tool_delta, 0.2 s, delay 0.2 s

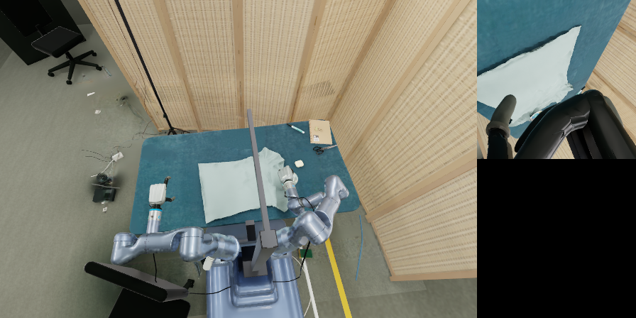R 266 1234 565, 0 100 -2, -31 2 95, 91, tips -42 79 130, -47 158 133, -52 85 92, -53 85 63, -65 89 49. L -393 1099 459, 51 65 56, -16 -57 81, 98, tips 13 66 142, 22 150 146, 33 71 96, 41 79 75, 56 80 64. Camera 1321, -2 86 50, 100 3 0

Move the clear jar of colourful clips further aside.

R501503497499500499469t500499500i500501500 L500500500500500500501t500500500
